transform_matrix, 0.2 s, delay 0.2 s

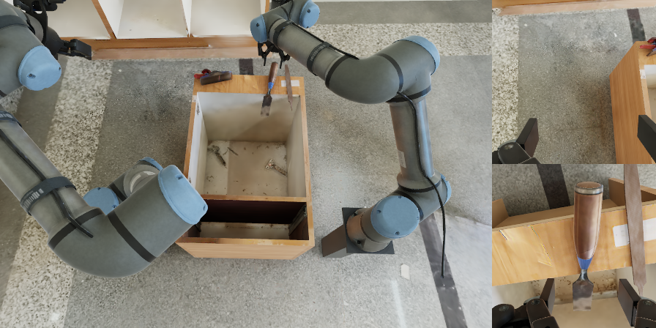R 650 -92 113, -22 4 -97, -18 -98 0, 61. L 377 495 423, 47 -1 -88, 1 -100 2, 88. Camera -214 10 1065, 40 0 -92, 2 -100 1
right matrix: 0.958 -0.176 -0.225 0.650 -0.171 -0.984 0.039 -0.092 -0.228 0.001 -0.974 0.113; gripper: 0.061
left matrix: 0.885 0.007 0.466 0.377 0.015 -1.000 -0.012 0.495 0.466 0.017 -0.884 0.423; gripper: 0.088

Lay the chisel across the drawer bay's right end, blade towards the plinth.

right matrix: 0.955 -0.188 -0.230 0.651 -0.184 -0.982 0.039 -0.090 -0.234 0.005 -0.972 0.100; gripper: 0.060
